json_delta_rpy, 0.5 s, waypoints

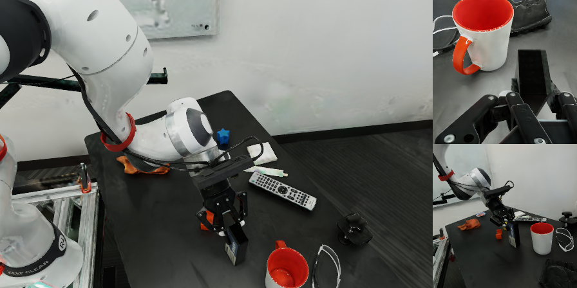R 451 -48 99, 23 -75 -62, -96 -29 0, 33. Camera 342 -359 784, 14 66 -74, 98 -20 0

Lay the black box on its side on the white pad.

{"arm": {"position": {"x": 1.7, "y": -0.4, "z": 0.0}, "rotation": {"roll": -0.3, "pitch": -0.2, "yaw": -0.8}, "grip": 0.00}}
